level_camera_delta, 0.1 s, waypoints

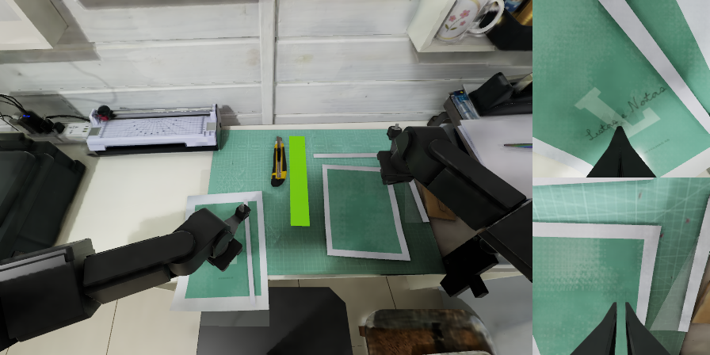R 319 555 299, 3 100 0, 100 -3 -4, 8. L -114 591 117, -3 100 -6, 80 -1 -60, 0. Base. Camera 612, 0 87 49, 100 1 0

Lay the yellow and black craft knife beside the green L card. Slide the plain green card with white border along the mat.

R462508475501494503498 L501465512 B500500500
